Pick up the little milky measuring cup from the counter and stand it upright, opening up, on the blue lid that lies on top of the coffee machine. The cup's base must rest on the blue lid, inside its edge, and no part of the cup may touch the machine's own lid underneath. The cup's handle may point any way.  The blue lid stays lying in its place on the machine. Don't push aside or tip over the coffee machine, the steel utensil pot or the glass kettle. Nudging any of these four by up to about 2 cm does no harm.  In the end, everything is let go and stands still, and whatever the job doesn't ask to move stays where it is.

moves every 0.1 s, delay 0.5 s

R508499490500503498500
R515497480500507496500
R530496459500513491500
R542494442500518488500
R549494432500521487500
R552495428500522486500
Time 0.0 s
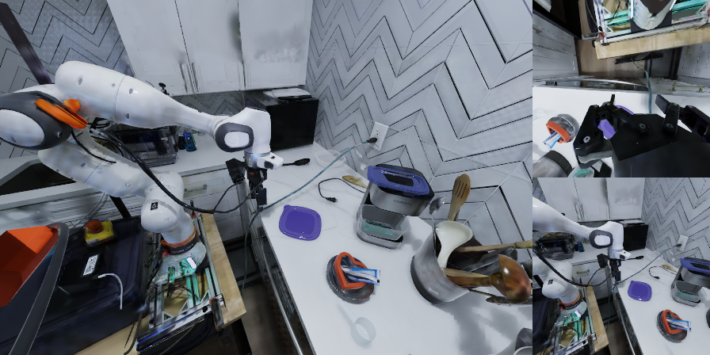C536 R487622373494598482468516593088e379525352

R553496428499522486500
R554497429499523487500
R555499429499523487500
R556500428499523488500
R557502427498523488500
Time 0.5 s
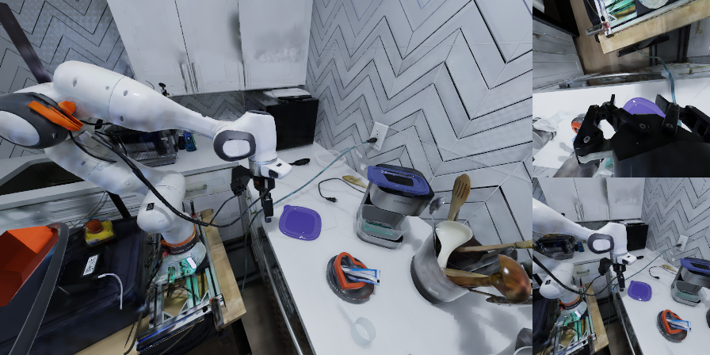C536 R498621358504599484487516598088e380524355

R557504426498523488500
R557507426498523488500
R558509426499523488500
R558512426499523487500
R559514427499523487500
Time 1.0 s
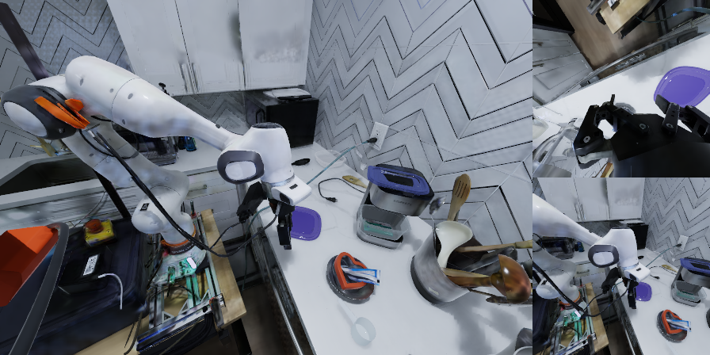C536 R517620333518597483518513597088e392521358

R554517435499520489500
R549518443500518490500
R540516456500514492500
R532513466500512494500
R522507478500508496500
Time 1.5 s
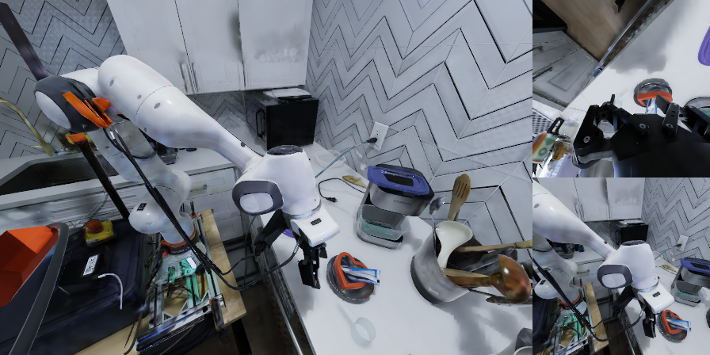C536 R535622307530593476547507588088e412518357

R514502487500505497500
R509498492501502498500
R505497494
R504496495
R503497495
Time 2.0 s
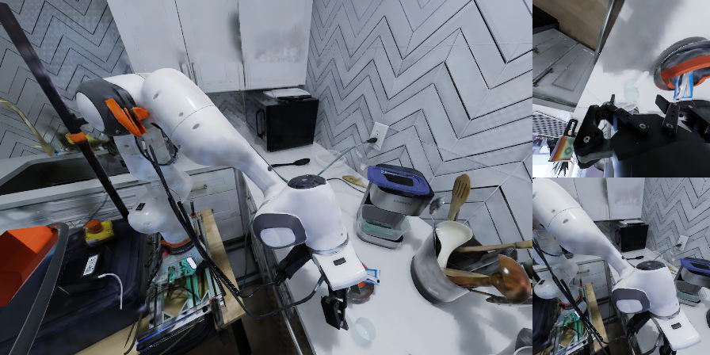C536 R549628290534589470563502577088e432521354

R503498496
R502500498
R502501499
hold
hold
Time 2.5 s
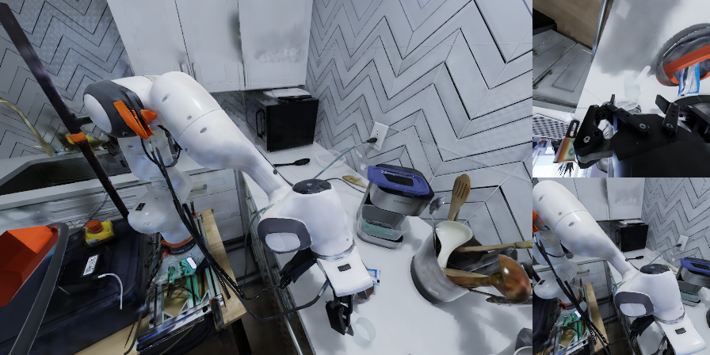C536 R551629288535588470566500575088e435522354

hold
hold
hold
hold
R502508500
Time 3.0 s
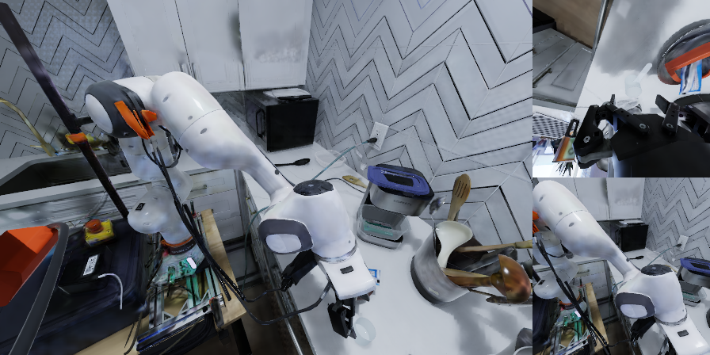C536 R552629287535588470565500576088e436522353

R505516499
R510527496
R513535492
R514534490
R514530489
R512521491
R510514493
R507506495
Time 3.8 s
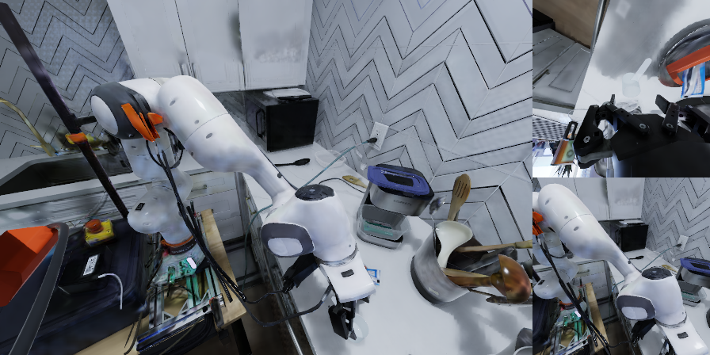C536 R553633287535589470565499576088e439523353

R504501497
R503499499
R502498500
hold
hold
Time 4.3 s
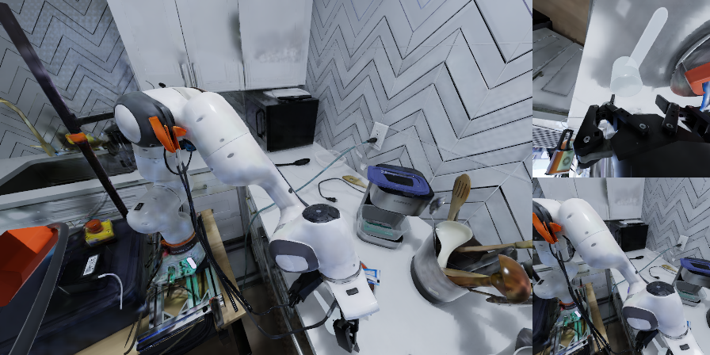C536 R556643284535589470566500575088e448527351

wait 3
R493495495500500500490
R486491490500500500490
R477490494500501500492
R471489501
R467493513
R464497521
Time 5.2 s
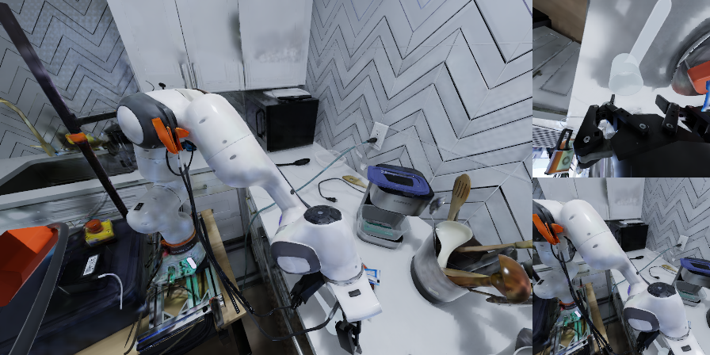C536 R557643284535588470565500576087e448528351

R465501525
R468503527
R473503523
R478502520
R483500514
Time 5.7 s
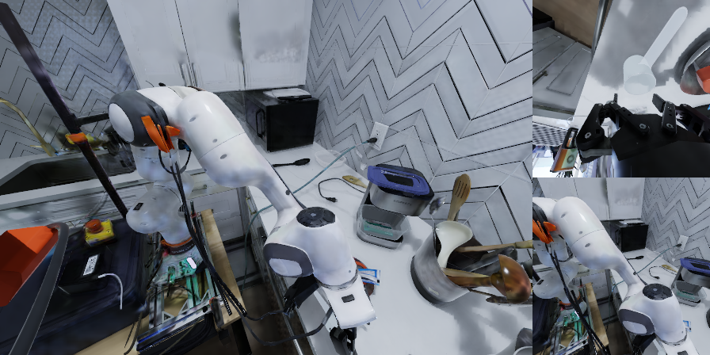C536 R552641281535588469566500575078e445526351

R487498510
R490497508
R491497507
R492497507
R492498506
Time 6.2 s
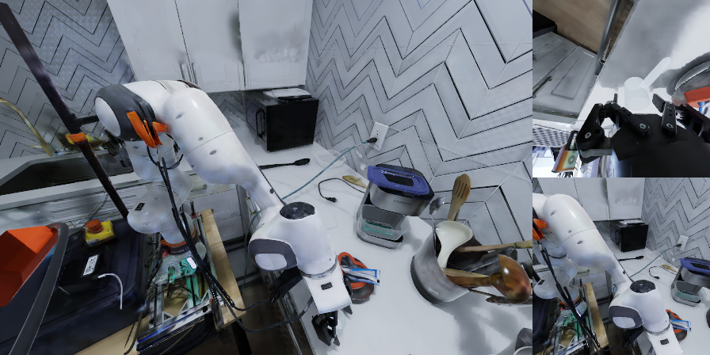C536 R545643287535588469565501576078e440524352

R493498506
R494498504
R497498502
hold
hold
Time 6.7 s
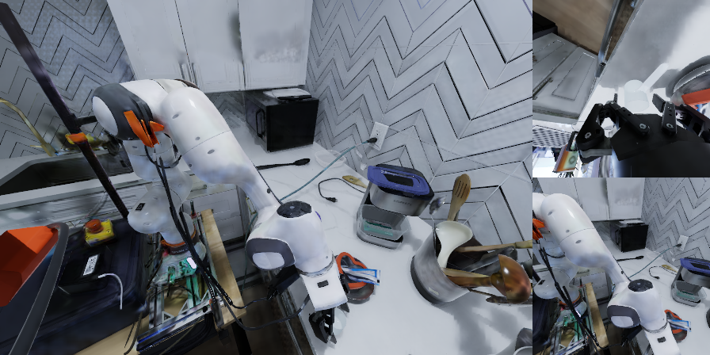C536 R543643288535588469566500575078e439523352

hold
R501502499
R501502499
R501502499
R501502499
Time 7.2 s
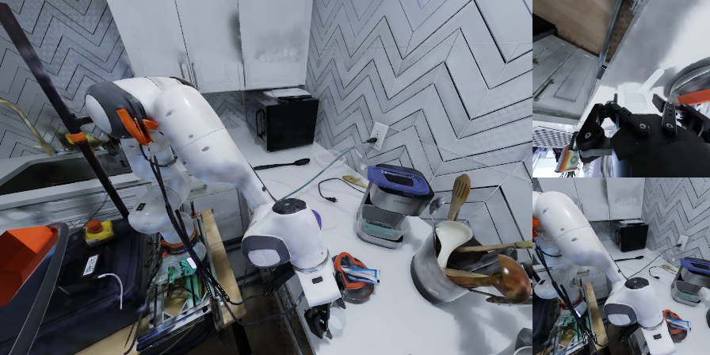C536 R541642289535588470566499575078e436522353

R501502499
R501502499
R501502499
R501501499499500500460
R501501499499500500460
R501500499500500500460
R502500499500500500460
R502499499500500500460
R502499499500500500460
R502490499500500500460
R502481500500500500460
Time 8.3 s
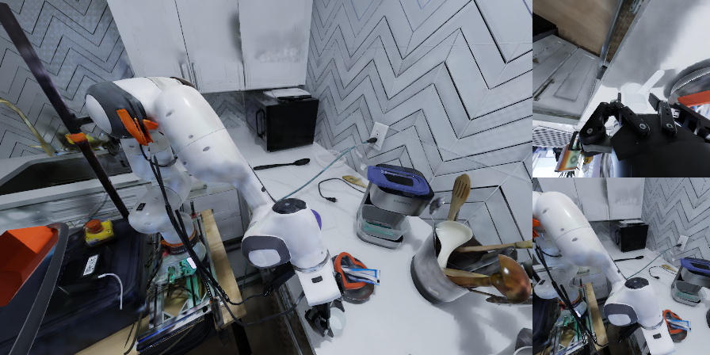C536 R541643290535588469566500575059e436522353

R502456508500497500460
R500434516501494501490
R498418530501490502490
R496410541502487502490
R495413552502485502490
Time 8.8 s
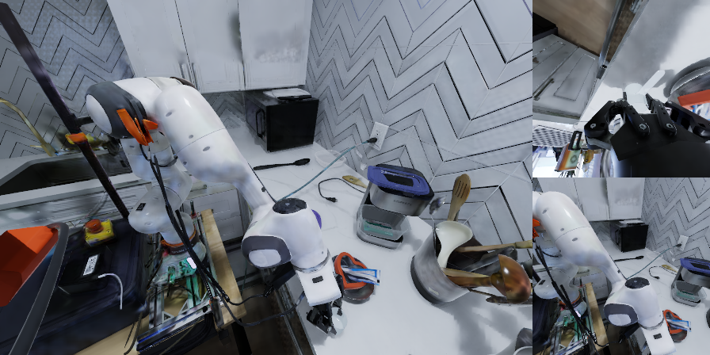C536 R542642289536588469566500575043e435522353

R496419557502484502490
R498426561502483502490
R501432563502483502490
R505436565502483503490
R508439566501483503490
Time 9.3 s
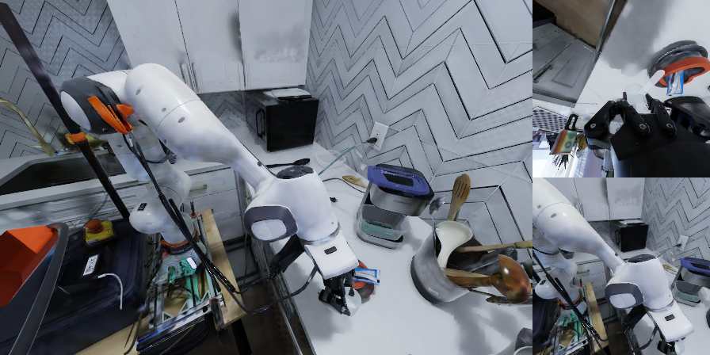C536 R546619295539587471559501581043e423519355

R513441567501483503490
R517443567501483503490
R522447566501483503490
R527449565501483504490
R536454563500483504490
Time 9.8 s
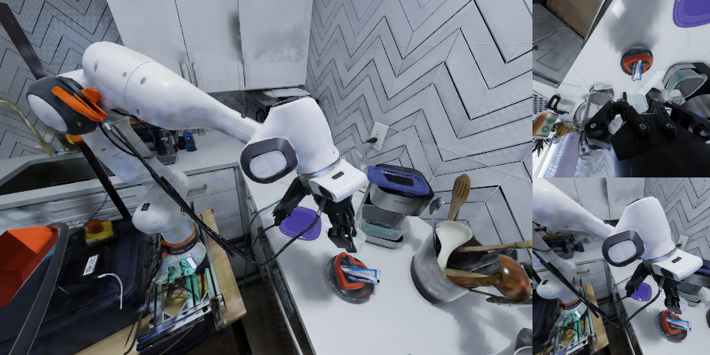C536 R550592316545587479542500591043e407518356

R545459561500483504490
R557466556499483504490
R567472551499484504490
R569482538499486504490
R568489527499489504490
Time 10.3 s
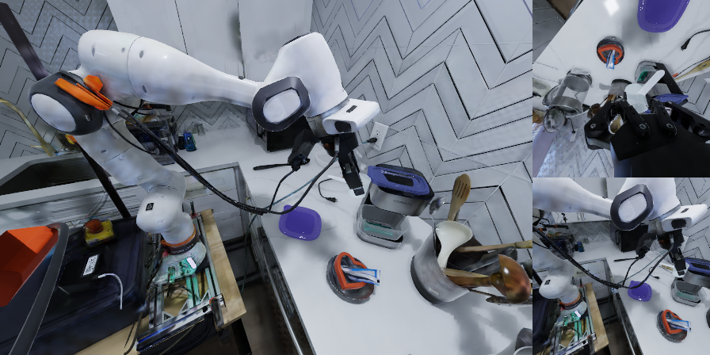C536 R558570342549587489523499597043e407518357

R557496515499492504490
R546498507499495503490
R528497502499497503490
R514496499500498503490
R504494499501498503490
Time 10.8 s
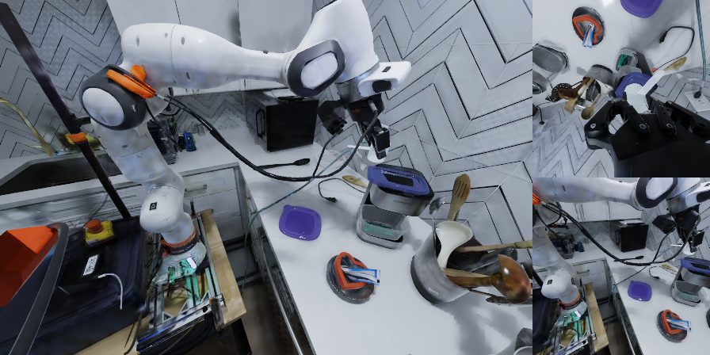C536 R578559361549587498505499600043e425519361

R499494499501498502490
R497495498501498502490
R496497499501498502490
R497499499
hold
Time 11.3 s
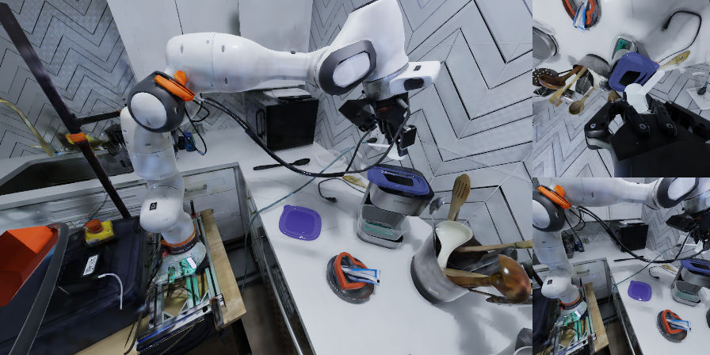C536 R592559364548587499501501600043e441523366

hold
hold
hold
hold
hold
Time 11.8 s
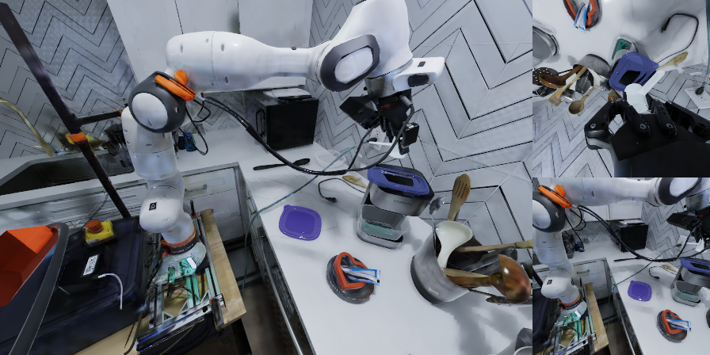C536 R591558364547588500500500600043e442524365

hold
hold
hold
R507507500
R514514501
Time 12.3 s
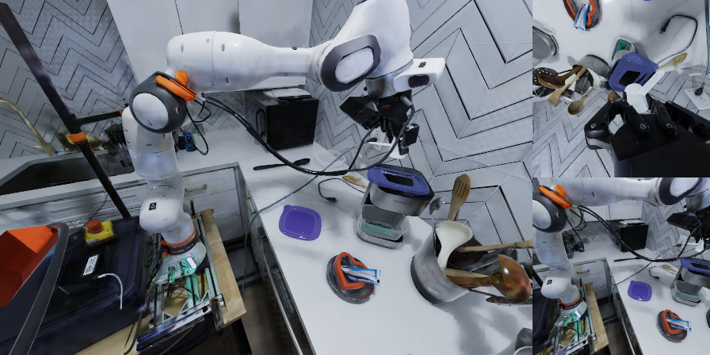C536 R591558364547588500499500600043e442524366

R521525501
R528533501
R528537501
R526538500
R518531500
R511524500
R505516501
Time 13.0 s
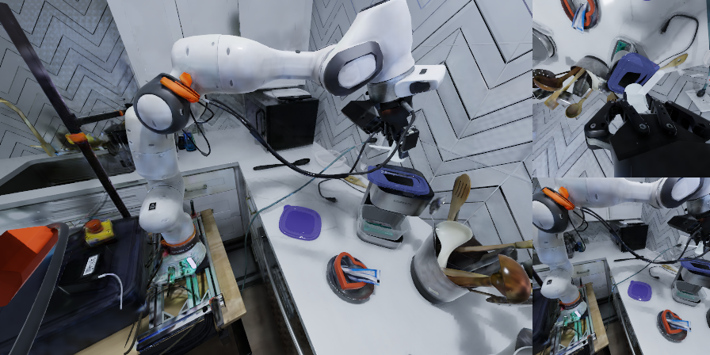C536 R593562364545589501500499600043e444525366

R501511501
R499508501
R499507501
R499506501
R499506501
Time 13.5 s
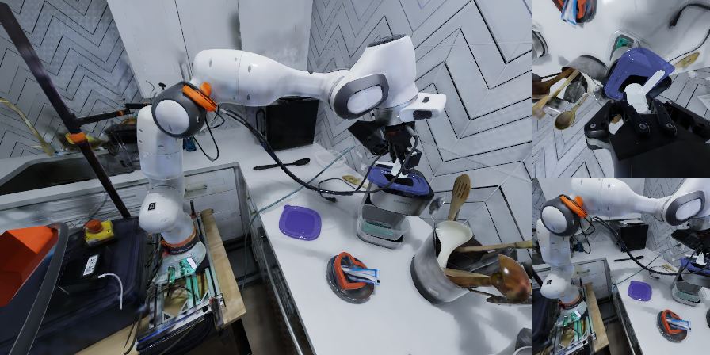C536 R601576364545589500500500600043e451528367

R499504501
R498502501
R498501502
R498501502
R497501502
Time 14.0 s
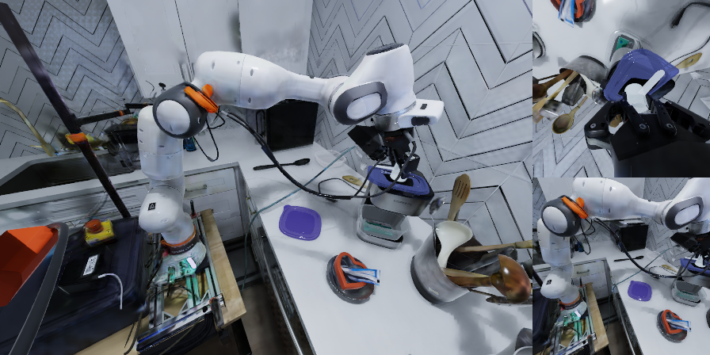C536 R601578364545589500500500600043e451528367

R496501501
R495500501
R496501501
R497501501
hold
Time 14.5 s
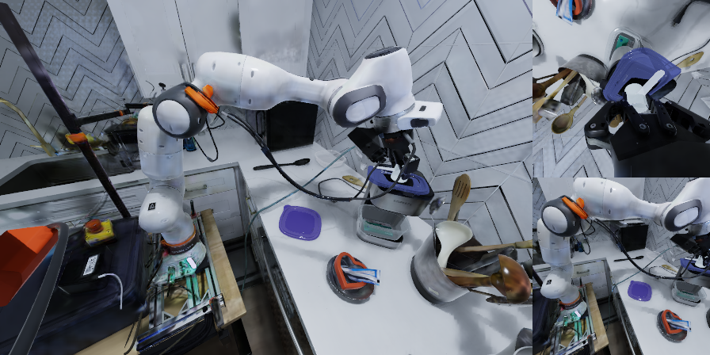C536 R602579364547588500500500600043e451528367

hold
hold
R501500500500500501540
R501500500500500501540
R501500500500500501540
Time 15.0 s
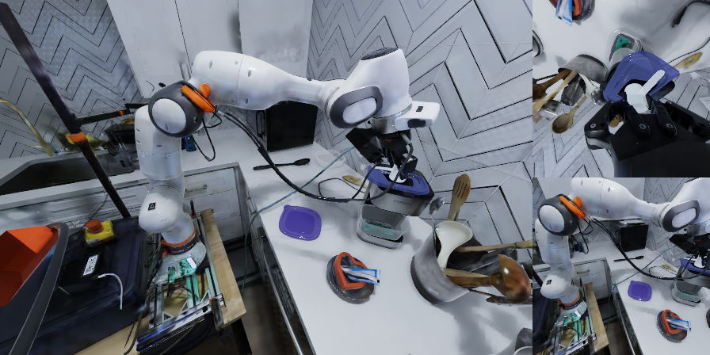C536 R601579364547588500499500600043e449527367

R501499500500500500537
R502497500499500500528
R502496499499500500519
R499489499499500500509
R496481498
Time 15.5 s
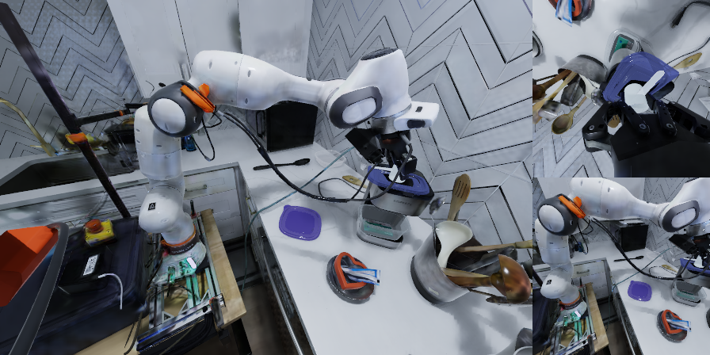C536 R600579365547588501499500600056e449527367

R488465498
R479451498
R472442497
R468439496
R471449494
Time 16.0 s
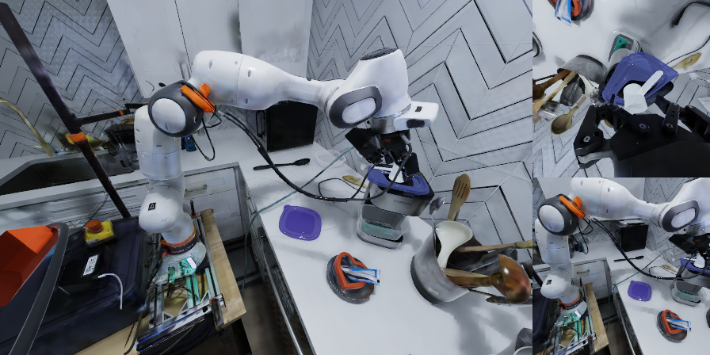C536 R600579365547588501499500600088e449527367

R476461493498502502500
R485478493497502502500
R493490493497502502500
R498497493497503502500
R500499493497503502500
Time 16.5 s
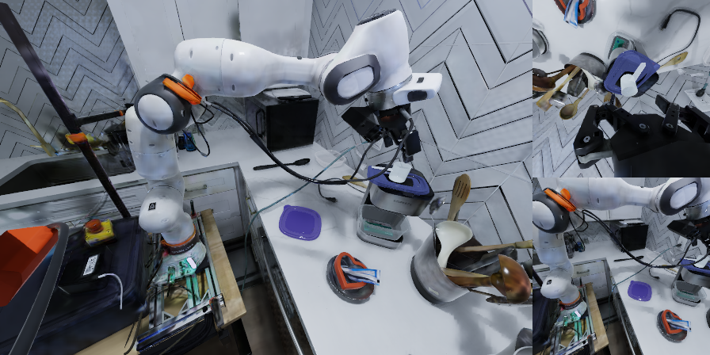C536 R594562366548588503498498600088e443524366

R500499493497503501500
R500498493497503501500
R501498494497503501500
R501498497
R502498498
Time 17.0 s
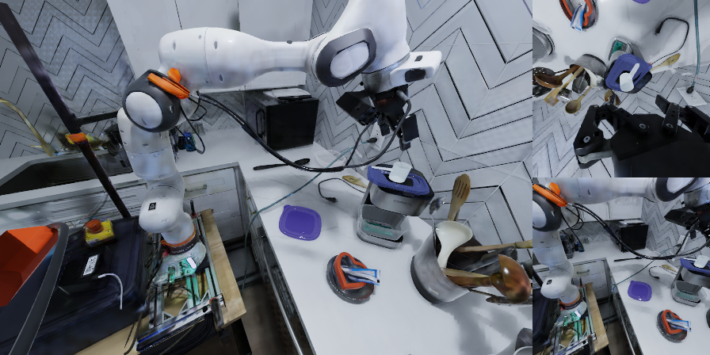C536 R589555366548588504497497600088e439523365

R503499499
R502500500
R502501500
hold
hold
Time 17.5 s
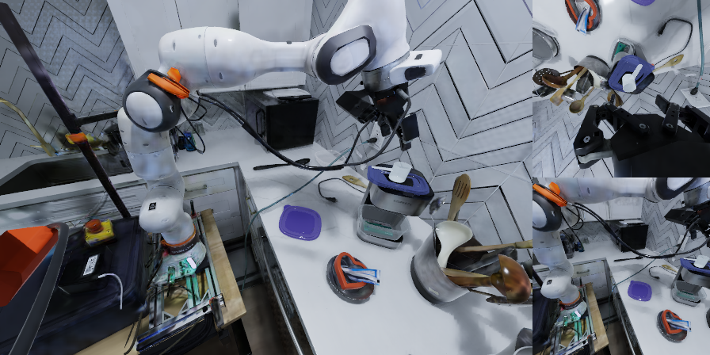C536 R588555365547588501499500600088e439523365

hold
hold
hold
hold
hold
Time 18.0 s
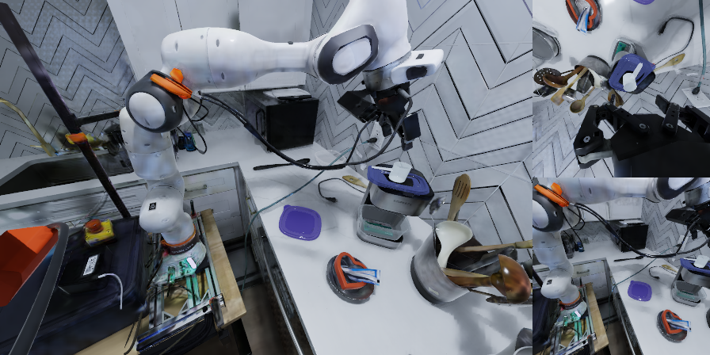C536 R589555365547588500500500600088e440523365

hold
hold
hold
hold
hold
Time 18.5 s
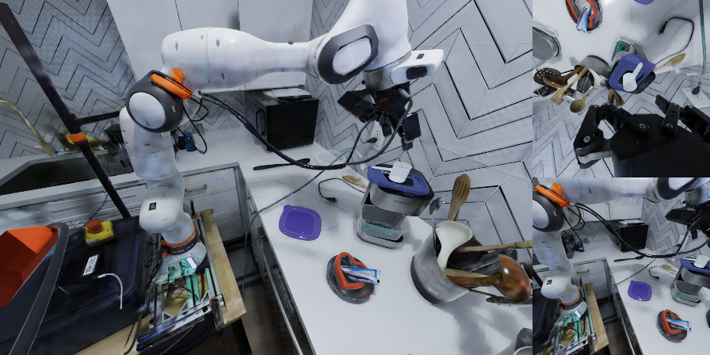C536 R589555365547588500500500600088e440523365

hold
hold
hold
hold
hold
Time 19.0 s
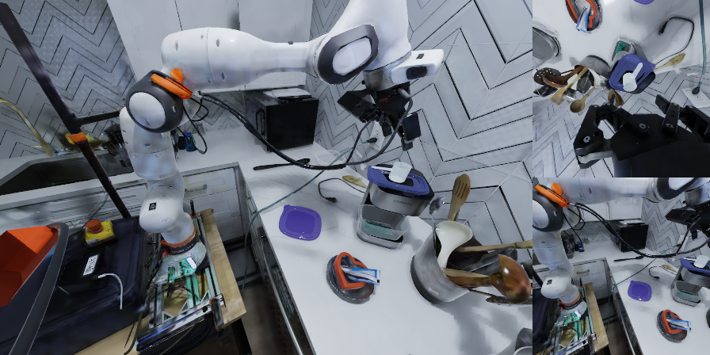C536 R589555365547588500500500600088e440523365

done
